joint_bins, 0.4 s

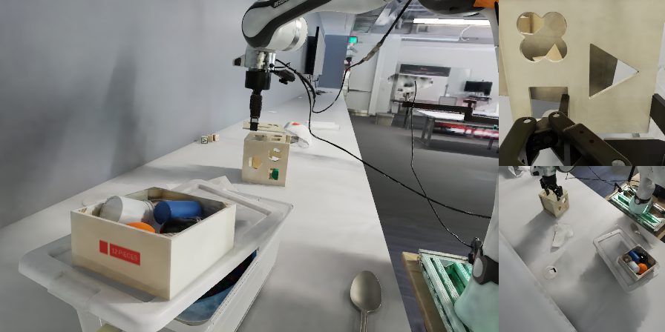R joints -9 20 -22 -93 9 113 -48, 586 -308 177, 1 0 -100, -27 96 0, 79. Camera 354 611 341, 24 -93 -29, -96 -27 7

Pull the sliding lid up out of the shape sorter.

128 130 129 125 129 133 127 112
